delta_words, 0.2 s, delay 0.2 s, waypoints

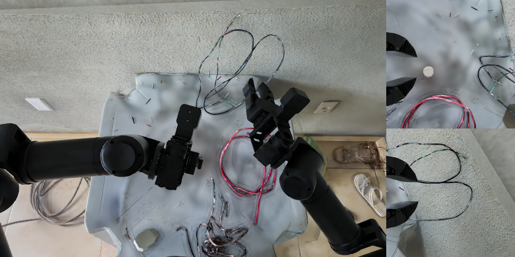R 196 656 432, -3 30 95, 90 42 -10, 35. L -7 712 227, 12 93 35, 96 -1 -29, 37. Camera 848, 1 91 40, 100 -1 0

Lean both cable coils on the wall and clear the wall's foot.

R right 43 up 14 near 25 tipaway 2 ccw 7 tipright 9 open 1 L right 58 down 16 away 14 tipaway 1 ccw 3 close 1
